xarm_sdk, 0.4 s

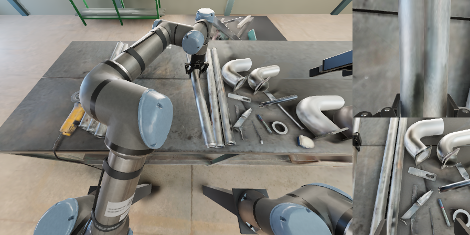R 382 -405 443, 50 1 -87, 2 -100 0, 87. L 707 -107 146, 0 0 -100, 9 -100 0, 57. Camera 127 2 653, 47 1 -88, 1 -100 -1
right.set_servo_cartesian([381.8, -404.6, 443.5, -179.8, -30.0, 1.1])
right.set_gripper_position(846)
left.set_servo_cartesian([707.4, -107.3, 145.7, 179.9, -0.2, 5.3])
left.set_gripper_position(556)

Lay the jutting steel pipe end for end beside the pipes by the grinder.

left.set_servo_cartesian([734.1, -21.6, 140.9, 180.0, 0.0, 34.6])
left.set_gripper_position(170)
